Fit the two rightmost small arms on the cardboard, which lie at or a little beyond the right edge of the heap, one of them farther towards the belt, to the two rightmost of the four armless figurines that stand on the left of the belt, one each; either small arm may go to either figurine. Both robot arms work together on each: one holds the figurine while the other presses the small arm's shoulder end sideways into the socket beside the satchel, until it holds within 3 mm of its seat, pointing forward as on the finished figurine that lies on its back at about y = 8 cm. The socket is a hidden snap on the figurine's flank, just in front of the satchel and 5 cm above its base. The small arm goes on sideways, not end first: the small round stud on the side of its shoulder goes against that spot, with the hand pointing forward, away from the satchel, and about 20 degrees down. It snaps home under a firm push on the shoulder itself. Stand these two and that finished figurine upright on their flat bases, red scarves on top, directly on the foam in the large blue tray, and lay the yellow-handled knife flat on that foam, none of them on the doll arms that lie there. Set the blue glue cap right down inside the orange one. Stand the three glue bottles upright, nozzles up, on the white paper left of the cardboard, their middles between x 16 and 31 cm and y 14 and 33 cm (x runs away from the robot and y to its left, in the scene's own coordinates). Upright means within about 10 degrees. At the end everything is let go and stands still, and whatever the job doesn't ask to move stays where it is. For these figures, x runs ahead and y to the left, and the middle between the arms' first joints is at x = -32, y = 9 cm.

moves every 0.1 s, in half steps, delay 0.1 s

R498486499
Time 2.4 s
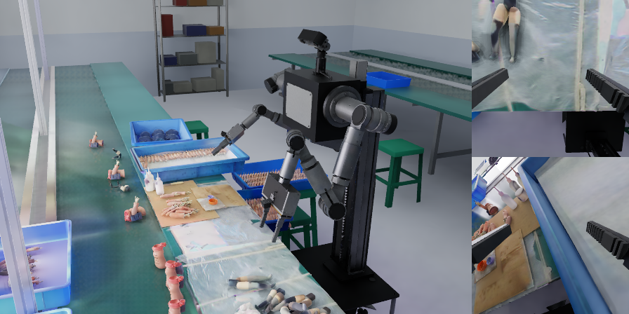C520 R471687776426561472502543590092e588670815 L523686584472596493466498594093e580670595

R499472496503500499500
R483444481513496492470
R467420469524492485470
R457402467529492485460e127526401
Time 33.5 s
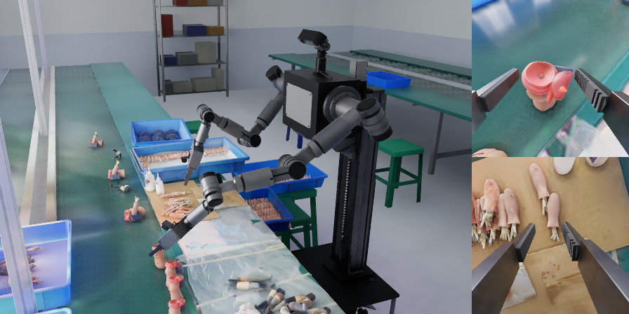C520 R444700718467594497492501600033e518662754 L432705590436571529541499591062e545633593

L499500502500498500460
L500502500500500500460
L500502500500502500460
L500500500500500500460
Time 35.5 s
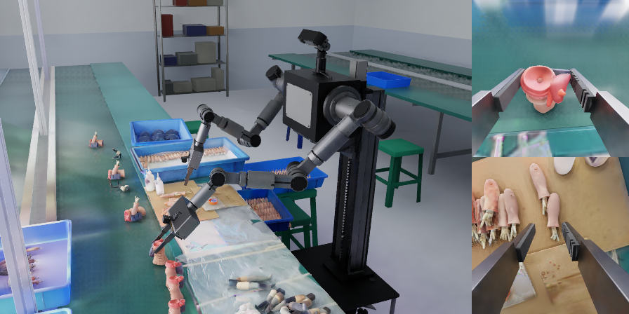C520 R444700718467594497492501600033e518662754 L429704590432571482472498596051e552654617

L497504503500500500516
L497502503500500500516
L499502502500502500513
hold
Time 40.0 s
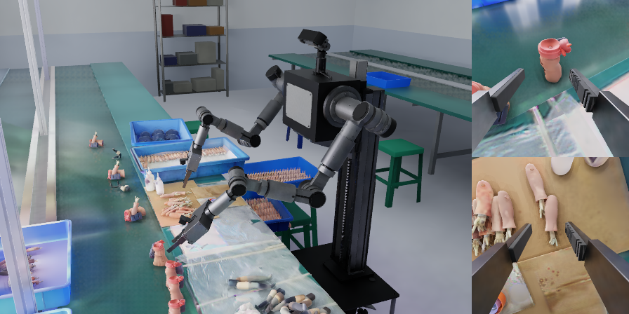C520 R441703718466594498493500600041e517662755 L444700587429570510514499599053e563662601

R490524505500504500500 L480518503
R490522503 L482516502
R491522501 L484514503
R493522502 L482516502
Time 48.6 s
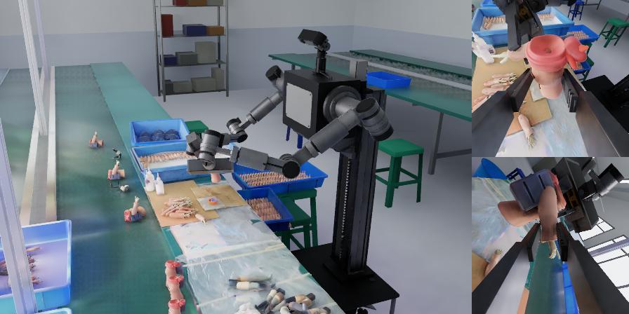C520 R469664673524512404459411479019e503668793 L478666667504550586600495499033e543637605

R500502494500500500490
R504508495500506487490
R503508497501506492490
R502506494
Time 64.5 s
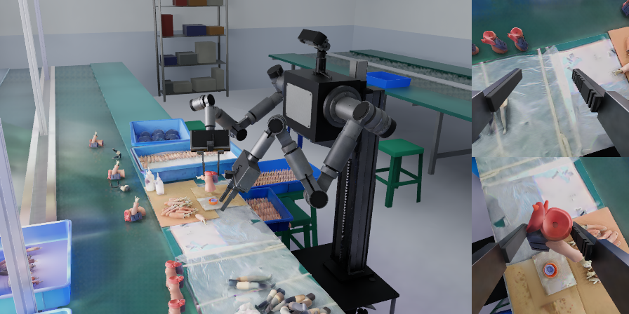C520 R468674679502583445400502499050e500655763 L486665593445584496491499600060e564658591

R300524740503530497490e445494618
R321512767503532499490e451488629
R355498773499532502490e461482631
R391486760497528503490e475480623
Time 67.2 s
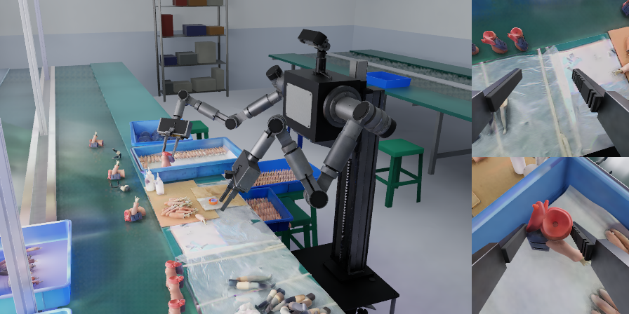C520 R415690777478583448407500538050e494657809 L486665593445584496491499600060e564658591

R500524500
R502524501
R502520501
R500512500
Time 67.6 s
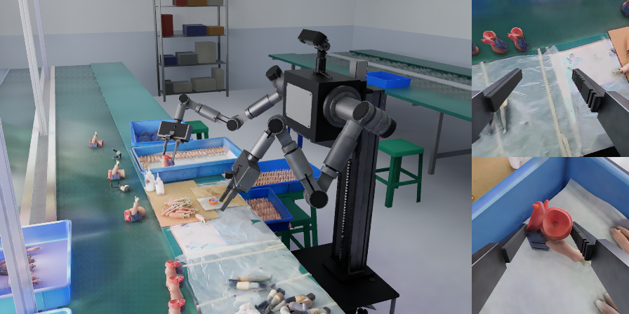C520 R415695777478582448408500539050e496659809 L486665593445584496491499600060e564658591

R500506500
R500504500500502500515
R500502500500502500515
R500500500500500500512
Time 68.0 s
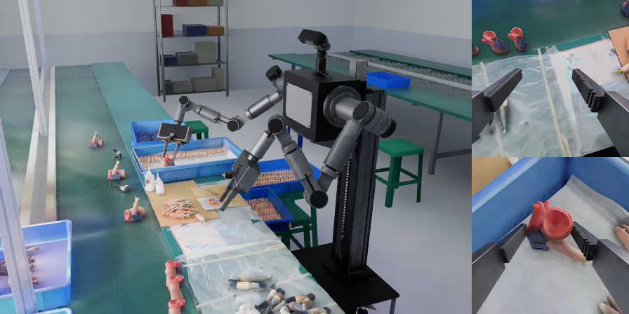C520 R415696777478582447408500539057e496660809 L486665593445584496491499600060e564658591

hold
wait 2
R504490508
R506480513
R514456514499504502500
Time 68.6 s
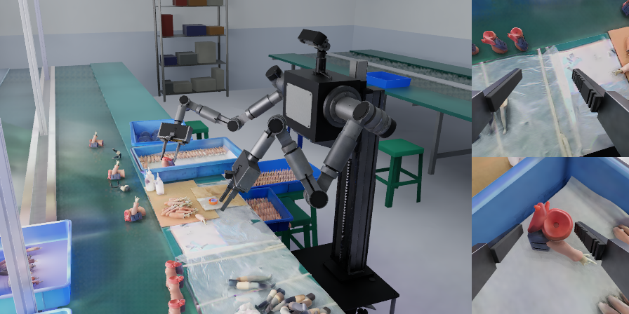C520 R416695777478582447408500539063e497660809 L486665593445584496491499600060e564658591

R523434513499508502500
R531434479499518502490
R534440446497528503490
R538444431497530503486
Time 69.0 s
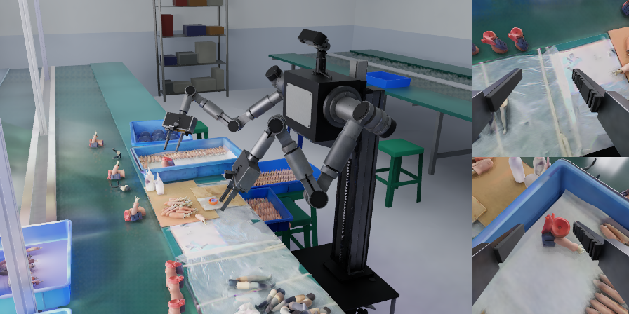C520 R420682776470581450413498549058e498661808 L486665593445584496491499600060e564658591

R537444433497530503490
R537444433497528503486
R536444434497528503489
R525460454497520501492
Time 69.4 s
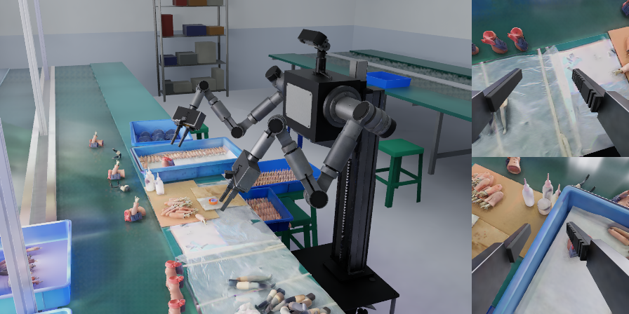C520 R428670762458579455426499567042e501665796 L486665593445584496491499600060e564658591

R515476471499512502495
R507488488499506502500
R501496496
hold
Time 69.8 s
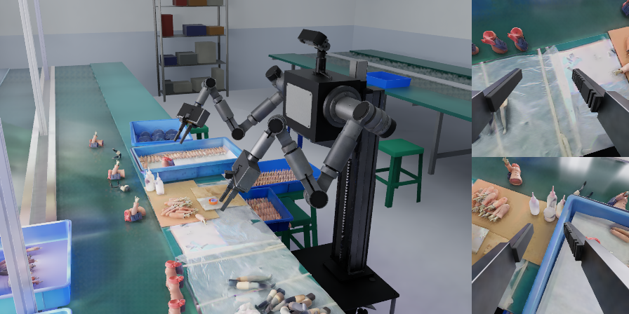C520 R431665756454578458432498573037e501665790 L486665593445584496491499600060e564658592

hold
L492504510500504500500e499500502
L474516537497520497500e492496505
L454530575496540494500e482490508
L442544609495554492500e474482512
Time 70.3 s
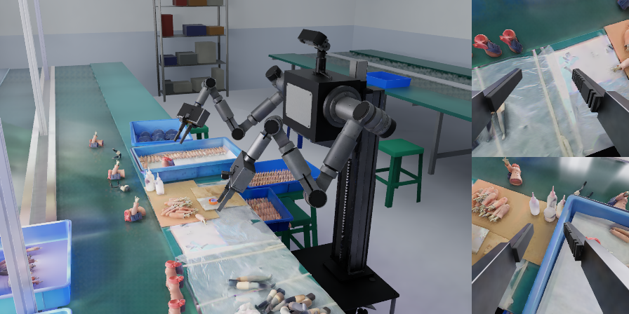C520 R431665756454578458432498573037e501665790 L483667598447585500502501600060e563658592

L439556633495564490500e467476516
L445566646496568488500e461472520
L457572648497568490500e460470522
L470574642498564493500e465470521
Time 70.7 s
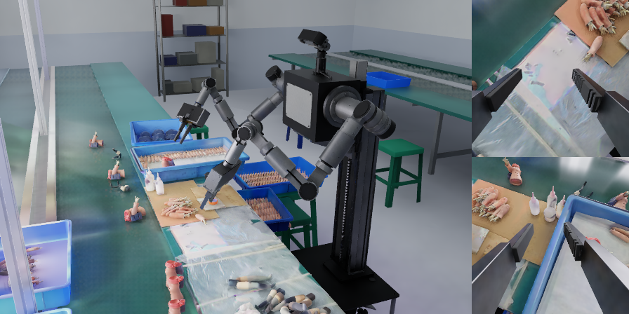C520 R431665756454578458432498573037e501665790 L471680626459589520548503587060e556653596

L482574625500556494500e467470520
L489566602502548494500e470470519
L494556576501536496500e474474518
L496542552501524498500e483482513
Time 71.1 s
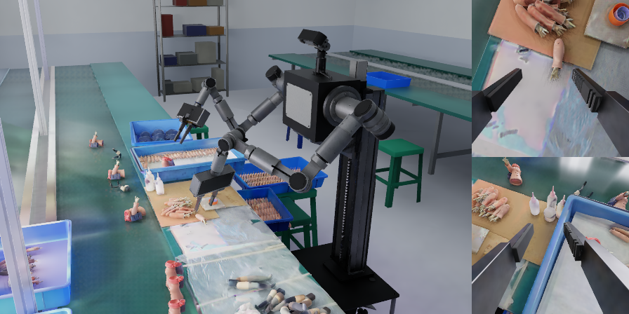C520 R431665756454578458432498573037e501665790 L468696650474590534579500562060e550647600

L498524529500514500500e489488507
L498508510e497496503
hold
hold
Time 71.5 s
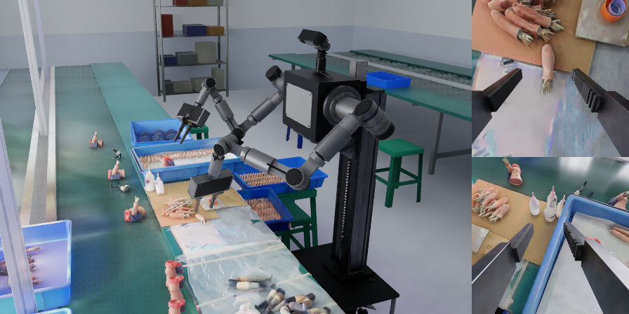C520 R431665756454578458432498573037e501665790 L467700656477590536584499554060e547645601

hold
hold
L499504502500500500480
L497506503500502500480
L495512507500502500489
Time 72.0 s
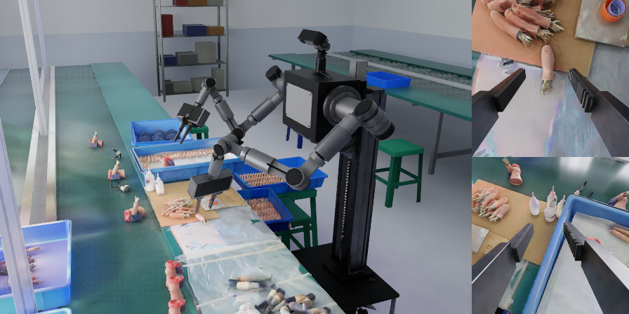C520 R431665756454578458432498573037e501665790 L467701656477590536584499554048e547645602

L494518511
L493520512
L491520512503502499500
L494520511
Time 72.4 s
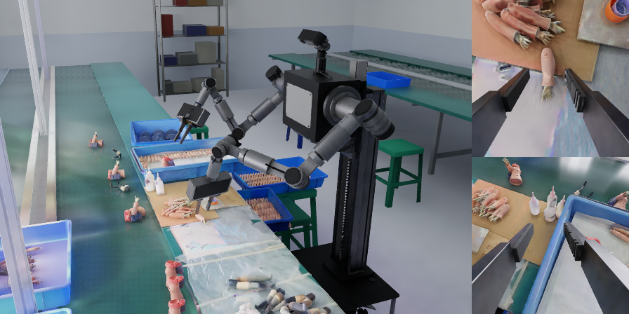C520 R431665756454578458432498573037e501665790 L466704658478590537585499553042e547645604

L494520511
L494522511
L495522509
L498522506
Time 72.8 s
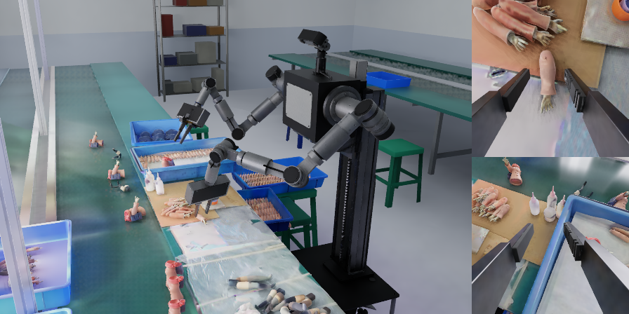C520 R431665756454578458432498573037e501665790 L464709660478590538585498553042e546645606

L499522502
L500516500
L500508500
L500502500500500500460
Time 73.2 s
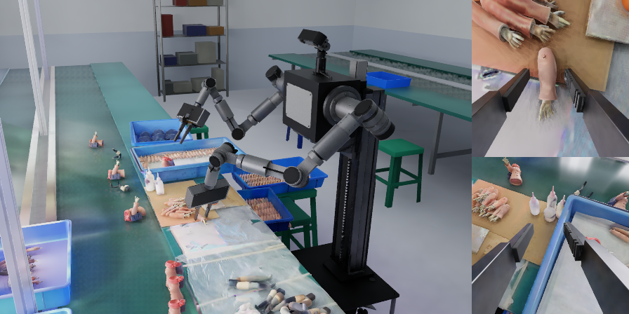C520 R431665756454578458432498573037e501665790 L464712660478590538585498553041e546646607

L500500500500500500460
L500500500500500500469
L500500500500500500481
L500500500500500500481
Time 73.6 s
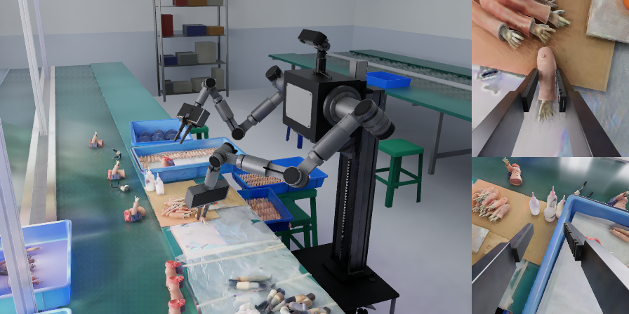C520 R431665756454578458432498573037e501665790 L464712661478590538585498553020e546646607

L500500500500500500481
L500494500
L500486500
L501484503500490500490
L503482503500480500490
L504490506498472499490
L504498506498466499490
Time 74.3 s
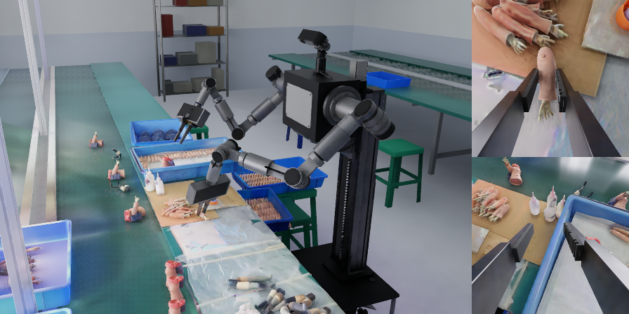C520 R431665756454578458432498573037e501665790 L464708662474590535579498561020e548648607

L506500506500464500490
L506500506500464500490
L505500508500464500490
L505500508500464500490
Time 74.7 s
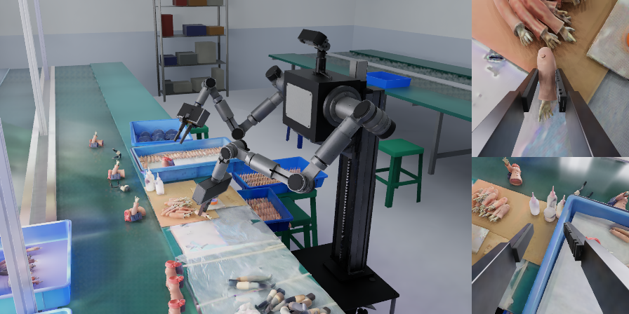C520 R431665756454578458432498573037e501665790 L465708663466590527559498581020e551653610

L505500508500466500490e518528545
L505500508500466500490e518526551
L507500509500464500490
L507500509498464499490
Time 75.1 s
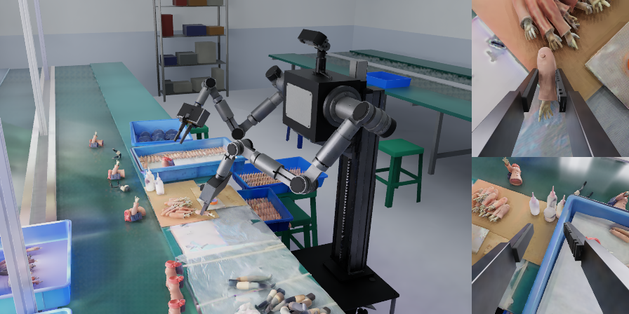C520 R431665756454578458432498573037e501665790 L466708664461590517535498594020e554658618

L507498509498464499490
L505496510500464500490
L504500508500480500490e510508538
L502500505500482500490e512508538
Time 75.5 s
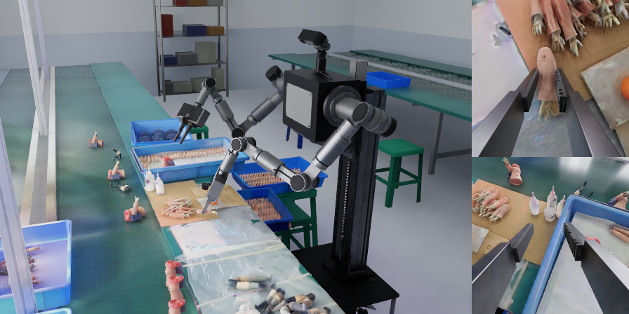C520 R431665756454578458432498573037e501665790 L467707666458590506511498599020e556659626

L504500506500472500490
L504498506500478500490
L504498506500482500490
L502500505500478500490
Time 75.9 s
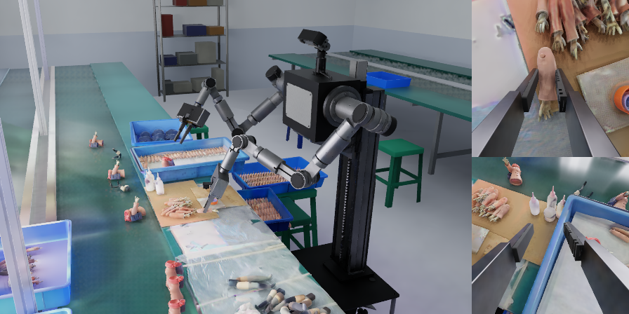C520 R431665756454578458432498573037e501665790 L467707667457591499495498600020e557659633

L504500506500480500490
L503498503500486500490
L503498503500486500490
L502498505500484500490
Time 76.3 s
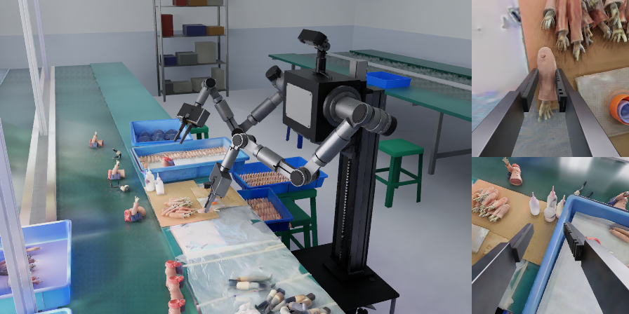C520 R431665756454578458432498573037e501665790 L468707668458591493481498598020e557658638

L502500505500484500490
L502500505500484500490
L501500503500488500490
L501498503500488500490
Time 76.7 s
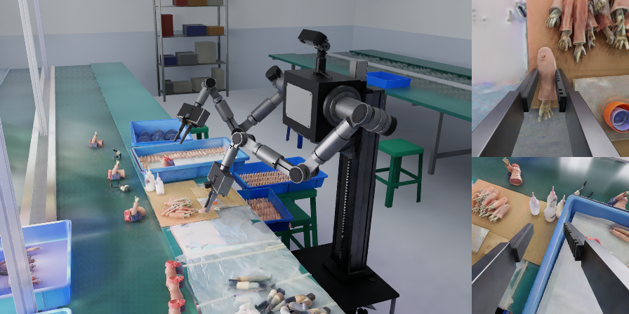C520 R431665756454578458432498573037e501665790 L468707668459591489470498595020e556657642

L503498503500484500490
L502498505500484500490
L503498503500484500490
L501498503500488500490
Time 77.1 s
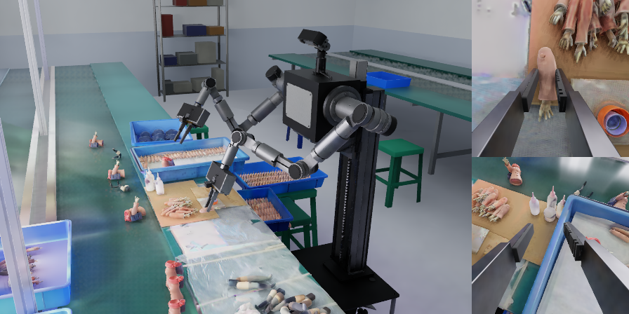C520 R431665756454578458432498573037e501665790 L469707669461591484460499591020e556655645

L501500503500490500490
L503500503500488500490
L501500503500492500490e492492499
Le492496493
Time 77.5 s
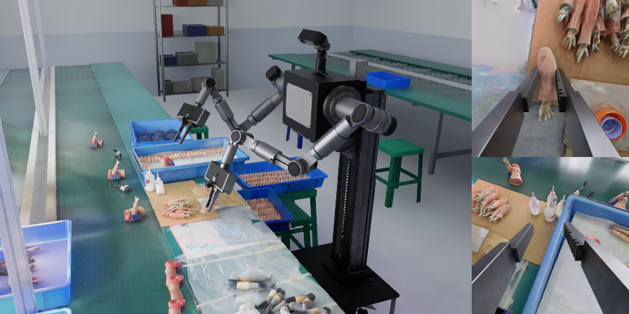C520 R431665756454578458432498573037e501665790 L469707670462591481452498588020e555654647

hold
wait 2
L500502500
L500506500
L502514501
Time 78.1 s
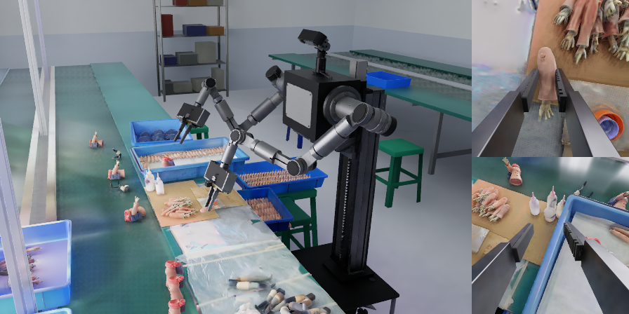C520 R431665756454578458432498573037e501665790 L469707670463591481451498587020e555653647

L502522501
L500522500
L500518500
L500510500
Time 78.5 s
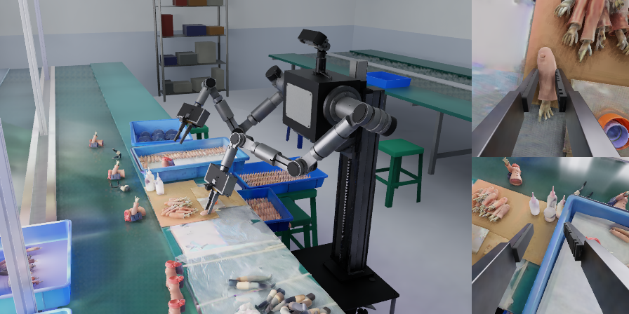C520 R431665756454578458432498573037e501665790 L469711670463591481451498587020e555654646

L500506500
L500504500498500499518
L500502500498500499518
L500500500500500500514
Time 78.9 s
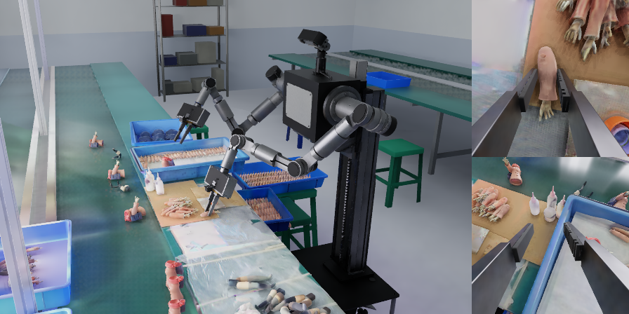C520 R431665756454578458432498573037e501665790 L470712670463591480451499587029e555654646

hold
hold
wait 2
L503490503
L509480505
